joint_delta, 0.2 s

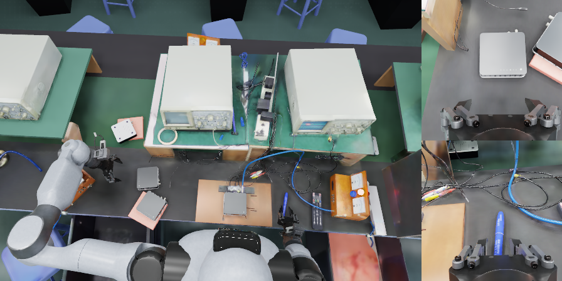R joints -119 62 33 129 33 -17 17, 279 -299 24, 76 -8 -64, -11 -99 0, 36. L joints 138 5 -86 -80 -22 -3 68, 386 504 107, 5 -29 -96, -99 -16 0, 89. Camera 29 45 1307, 42 3 -91, 6 -100 0

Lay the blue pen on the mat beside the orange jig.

R441503537564508487501529 L500500500500500500500501
